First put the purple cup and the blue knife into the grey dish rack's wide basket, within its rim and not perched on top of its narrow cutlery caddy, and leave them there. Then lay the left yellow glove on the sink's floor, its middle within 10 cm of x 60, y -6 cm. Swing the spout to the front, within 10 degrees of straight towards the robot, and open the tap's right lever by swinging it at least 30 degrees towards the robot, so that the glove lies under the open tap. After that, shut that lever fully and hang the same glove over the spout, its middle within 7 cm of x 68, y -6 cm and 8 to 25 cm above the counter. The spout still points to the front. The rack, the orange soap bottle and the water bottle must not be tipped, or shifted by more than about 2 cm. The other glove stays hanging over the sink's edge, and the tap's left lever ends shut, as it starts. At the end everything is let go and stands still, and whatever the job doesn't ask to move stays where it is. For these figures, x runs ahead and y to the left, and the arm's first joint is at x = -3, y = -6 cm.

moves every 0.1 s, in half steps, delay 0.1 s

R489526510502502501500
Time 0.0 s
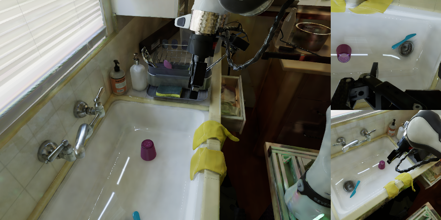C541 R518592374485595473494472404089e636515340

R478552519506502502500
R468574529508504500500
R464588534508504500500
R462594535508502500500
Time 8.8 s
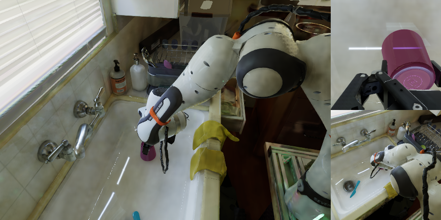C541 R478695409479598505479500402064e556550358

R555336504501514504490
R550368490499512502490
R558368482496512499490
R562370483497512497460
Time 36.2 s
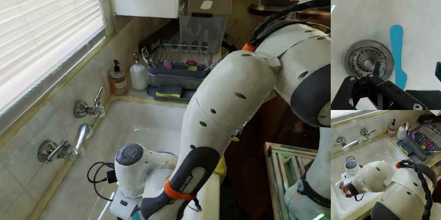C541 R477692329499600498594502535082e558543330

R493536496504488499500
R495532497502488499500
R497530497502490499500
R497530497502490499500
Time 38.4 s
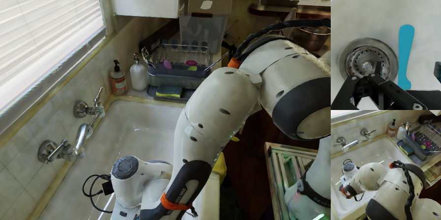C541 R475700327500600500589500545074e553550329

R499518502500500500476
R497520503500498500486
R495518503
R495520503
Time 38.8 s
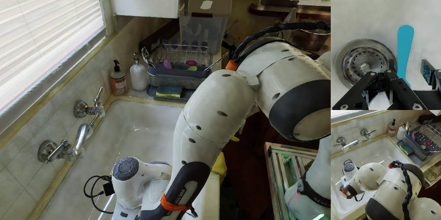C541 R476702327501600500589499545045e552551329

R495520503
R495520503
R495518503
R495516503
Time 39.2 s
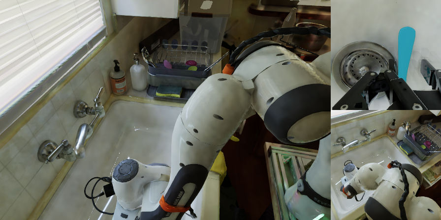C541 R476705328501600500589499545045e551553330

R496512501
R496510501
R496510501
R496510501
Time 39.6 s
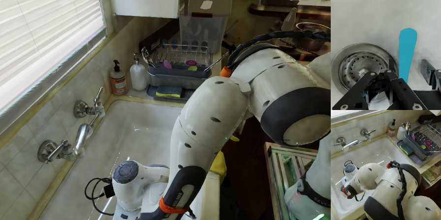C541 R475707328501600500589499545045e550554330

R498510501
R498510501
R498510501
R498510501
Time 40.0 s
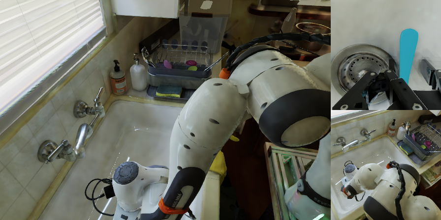C541 R475708328501600500589499545045e550555330

R498510501
R498512501
R498514501
R498516501
R498518501
R498520501
R500500500500500500500
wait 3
R500500500500500500460
R500500500500500500460
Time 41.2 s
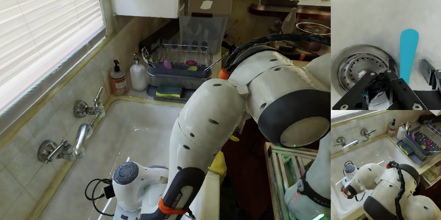C541 R475708328501600500590499545043e550555330

R500500500500500500460
R502502501500500500468
R504504499500500500478
R504504499500500500482
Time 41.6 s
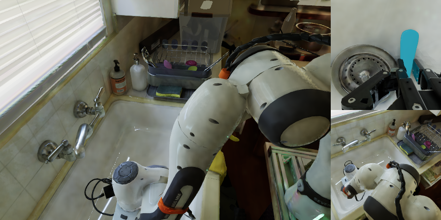C541 R475708328501600500590499545018e550555330

R504504499500500500482
R504504499500500500482
R504504499
R504504499
R504504499
R504504499
R504504499
R504504499
R504504499
R504504499
R504504499
R504504499
R504504499
R504504499
R506456508501514502490
R508408517502530507490
R515366537503544511490
R524332556503550513490
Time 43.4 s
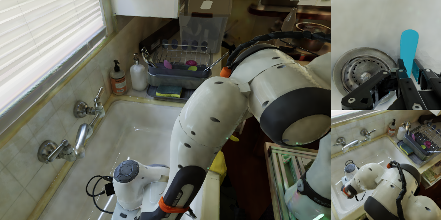C541 R474705329499600501593501538018e551553330

R528358543501538511490
R543366557499538510490
R553378572499542510490
R562378595501548513490
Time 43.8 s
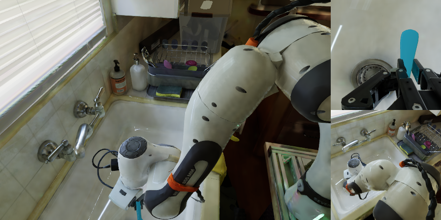C541 R476688338493600503598506519018e561540331

R565376608500552515490
R567372609500552515490
R567372607498552514490
R566372604500550515490
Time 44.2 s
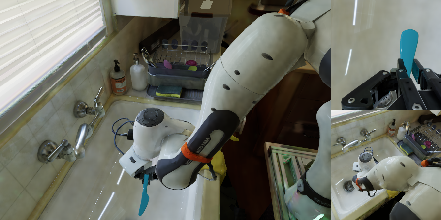C541 R482674357489599508599512493018e571530335

R566374602500548515490
R566376602500548515490
R567378600498548516490
R567380598496550515490
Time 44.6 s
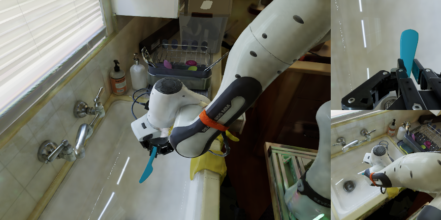C541 R489658376484598514593520470018e585522339

R567380598496550514490
R569382601496550514490
R568382605496550514490
R568386609498552514490
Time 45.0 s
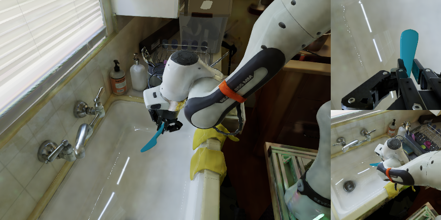C541 R496644393480596520581527448018e598518344

R568390611498552514490
R562404601499548512490
R555416591499544512490
R546424583499540510490
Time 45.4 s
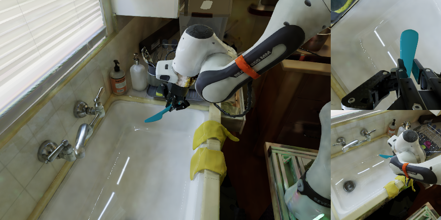C541 R504631410479594525563533430018e610516348

R533442556498528506490
R532446558499524504490
R532446566501524504490
R539442581501528504490
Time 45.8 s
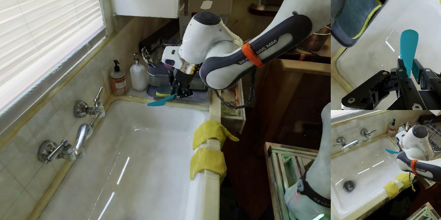C541 R508625420478593528550535421018e614515348

R536448567501522504490
R537450570501524504490
R538452574501526504490
R542450584501528504490
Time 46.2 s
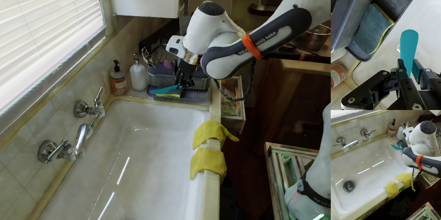C541 R512620431479593531540538416018e615515349

R535456571499522504490
R536462576499524504490
R535466580499528504490
R535470588498532506490
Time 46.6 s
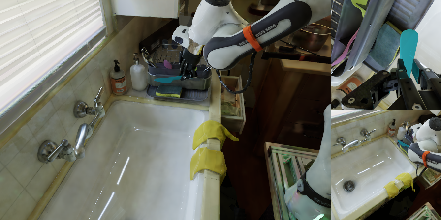C541 R517616441479591535529540413018e615515350

R528474574499526504490
R525476577498526506490
R526478581498530506490
R527478592500532508490
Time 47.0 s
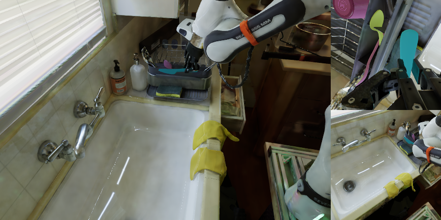C541 R522614452481591538516541410018e613516351

R522480580500528506490
R521482584500524506490
R520484590500522506490
R522484599500522508490
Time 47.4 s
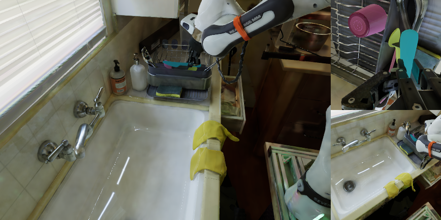C541 R526613463484590540503541409018e608517352

R517486585501516504490
R518488589503510505490
R517490593503508503490
R520492603503508505490
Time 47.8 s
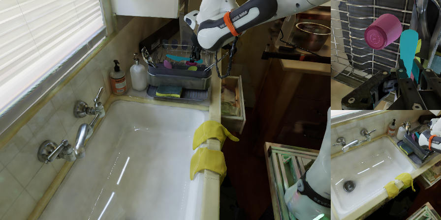C541 R530613474485590541493541409018e601519355

R516490587501506502490
R514494588501504502490
R509496591501504502490
R509498598501506504490
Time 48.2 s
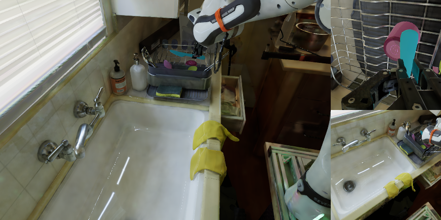C541 R534614486486589543489541410018e594522359

R507496583
R507502584499504504490
R504508586499504504490
R507512593498506506490
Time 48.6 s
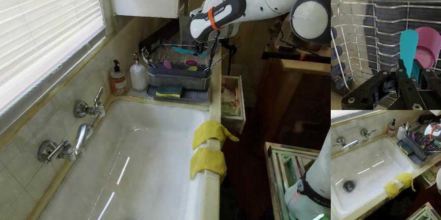C541 R537617498486589544484542411018e588527365

R504508578497504503490
R502522571491500502490
R497534567487496503490
R495542567482494504490
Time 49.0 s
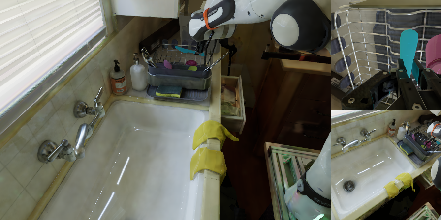C541 R540622509488589544480541411018e583533373

R493534558485494502490
R490534547487494503490
R483530535489494503490
R481526524488494505490
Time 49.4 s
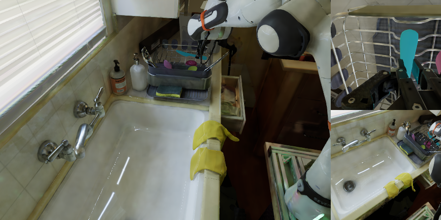C541 R542631516488592538481535408018e581541381

R482518520488494505490
R483510518490494506490
R483502516492494506490
R484498512493494504490
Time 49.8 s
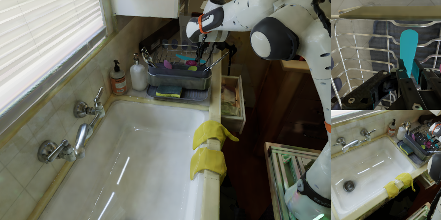C541 R542637518488593534481531407018e580545386

R485498510493494504490
R483498510493494504490
R485504509493494504490
R485504509495494505490
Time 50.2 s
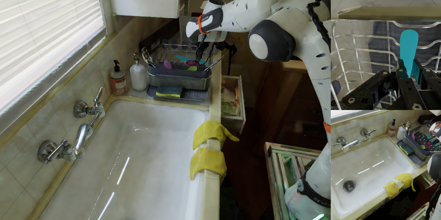C541 R542638519488594532481529406018e580547387

R484504506495496505490
R484504504495496505490
R485504502495496505490
R485504502497496505490
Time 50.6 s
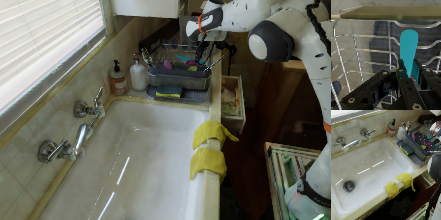C541 R542638519488594531481529406018e580548388

R485504502497496505490
R485504502497496505490
R485504502497496505490
R485504502497496505490
R485504502497494505522
R485504502497494505522
R485504502497494505522
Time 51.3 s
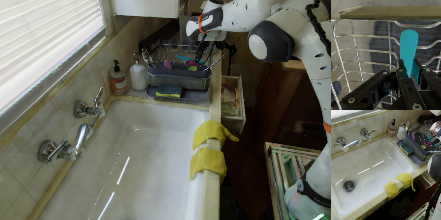C541 R542639519488594531481528406022e580548388

R485500502497496505513
R484502498495496503500
R486502496
R488500497
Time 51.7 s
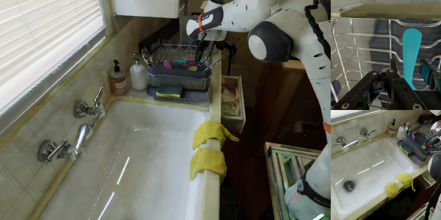C541 R542639520486594530482527405040e580549389

R492500500
R492500500
R494500500
R494500500
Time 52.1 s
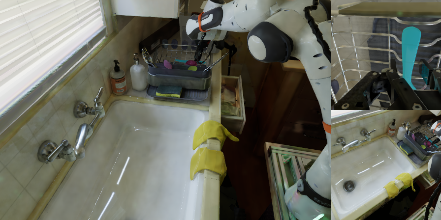C541 R541639520486595529482526405040e580549389

R496500501
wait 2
R500454485510500501500
R502408469520502501500
R501370442529500501500
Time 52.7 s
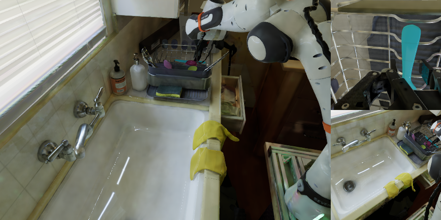C541 R540638520485594530483528405040e580548388

R509346409529500499500
R518378408521500499500
R522414392509494498500
R524446386501486496500
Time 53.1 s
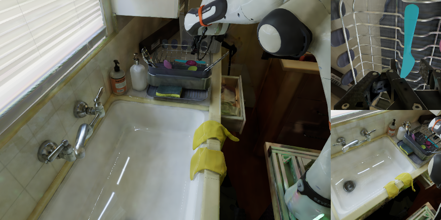C541 R536621514484589542485540410040e581538378

R522458384498482493500
R522464402500484494500
R516466399500480494500
R516468393498478493500
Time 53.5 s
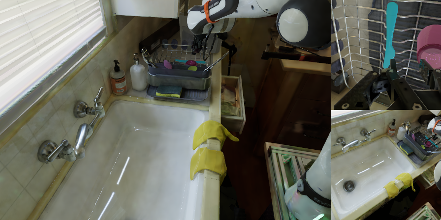C541 R535616503484590540493539408040e587530370

R512470383498474493500
R515474396498478493500
R516476393497478495500
R517478387496476493500
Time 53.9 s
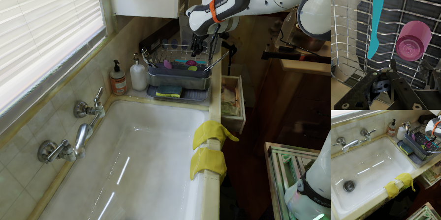C541 R533613491483591537505539408040e592524364

R518478378494474492500
R518480393495478495500
R519482389495478497500
R520488383495476495500
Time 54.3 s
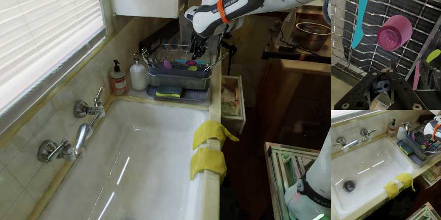C541 R531611480483592534516537408040e599520358

R521490375493474494500
R518490391495478497500
R521492388495478497500
R524496384495476495500
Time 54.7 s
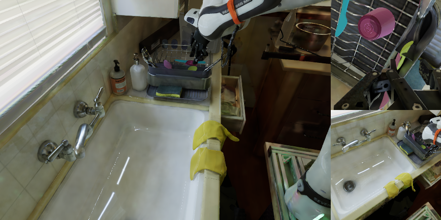C541 R531611467483594530528534410040e606517354

R525498374493472494500
R522498392495478497500
R527500391495476497500
R530504388495474495500
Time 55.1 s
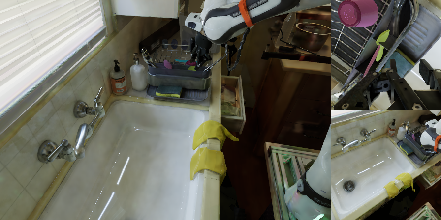C541 R531611455484595526538530413040e614515350

R532508378495472495500
R529506396497476497500
R530506394497476497500
R533508391497474497500
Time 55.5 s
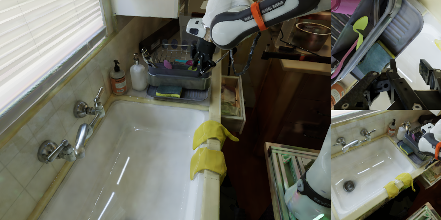C541 R532613443484596522549527417040e621515346

R534512381497472495500
R531508397497476497500
R532510395497476497500
R532510393497474497500
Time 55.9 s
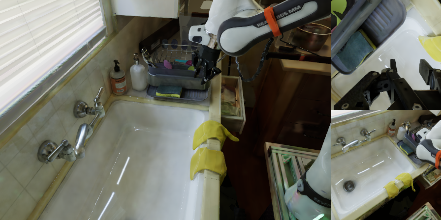C541 R534615430486597518558523422040e628515343

R534512385497472495500
R530510400497476497500
R530512400497476497500
R531514397497474497500
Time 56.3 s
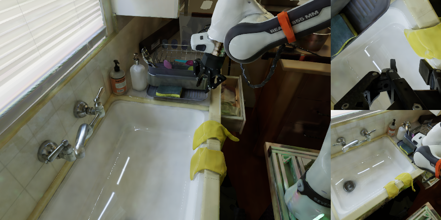C541 R535617418487598514567519428040e634515340

R533518389497470495500
R531514405499476498500
R529518404499474498500
R532524403499472498500
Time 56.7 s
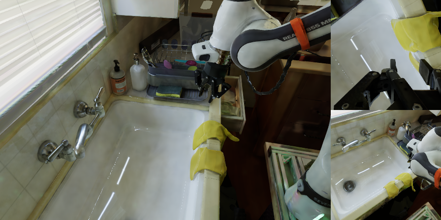C541 R537619406489599510575515436040e640516338

R532532395497470495500
R529528413499476498500
R527534414499474498500
R527540414499472498500
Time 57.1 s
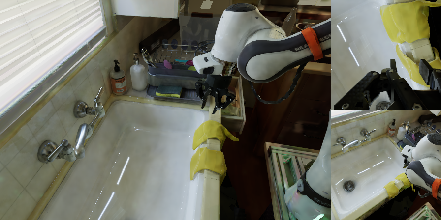C541 R538623394492599507583511445040e643517337

R527550406497470495500
R523542421499474498500
R520548423499474498500
R517552426498472499500
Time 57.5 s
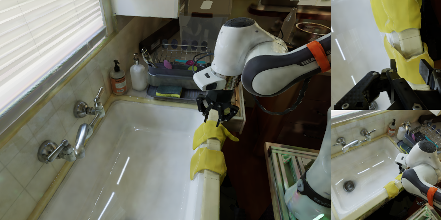C541 R540630383496600504589505455040e644518338

R516560424498472499500
R513554435498476501500
R511554443498478501500
R509550451498480501500
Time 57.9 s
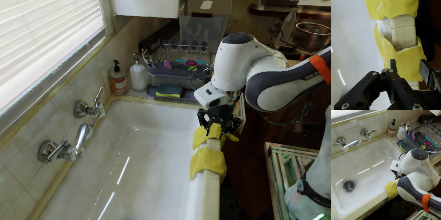C541 R542637375499600502594502465040e643517340

R508548455498482501500
R507542458498484501500
R505536464499486504500
R504530468499488504500
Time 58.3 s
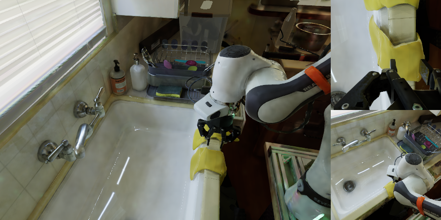C541 R542643370501600501596499472040e640516341

R506526470499490504500
R506522470497490503500
R505522472497490503500
R506522470497490505500
